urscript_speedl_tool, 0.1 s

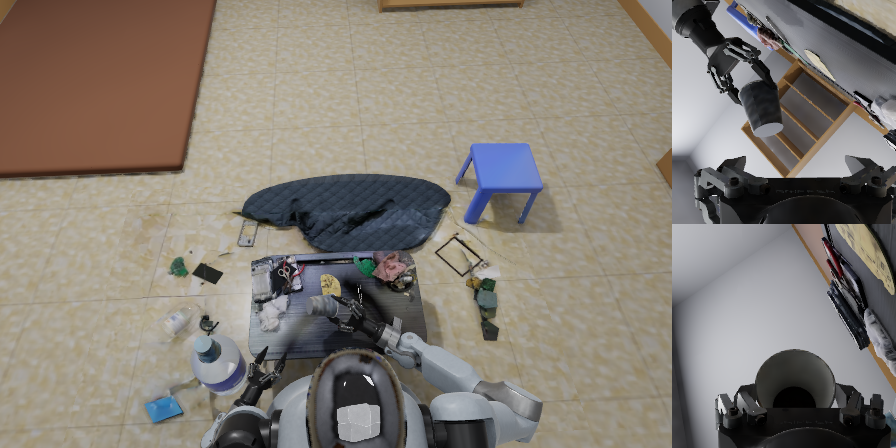R -34 1269 516, -88 -17 45, -36 85 -38, 76. L -193 1273 374, 44 -6 90, -67 64 37, 101. Camera 1667, -1 84 55, 100 1 0

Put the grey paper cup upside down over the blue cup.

speedl(in_tool([0.000, 0.000, 0.000, 0.00, 0.00, 0.00]), a=5) # right
rq_move(122) # right
speedl(in_tool([0.043, -0.070, 0.208, 0.15, 0.11, -0.63]), a=5) # left
rq_move(1) # left
